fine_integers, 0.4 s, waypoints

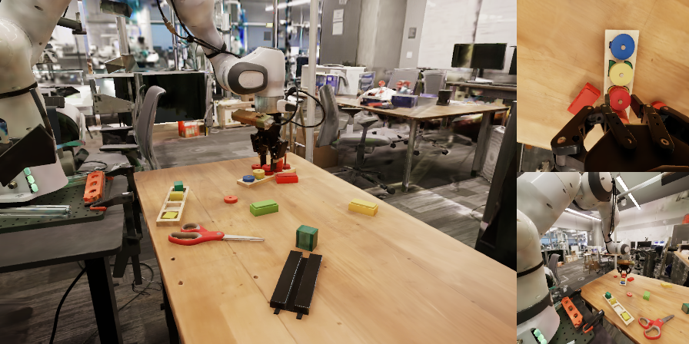R 626 62 43, -1 0 -100, -50 86 1, 35. Camera 329 -934 389, 24 91 -34, 97 -26 0
62601,6179,4269,8140,-30257,-114,3515

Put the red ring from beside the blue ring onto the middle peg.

62851,6191,3732,8155,-30305,-17,4929
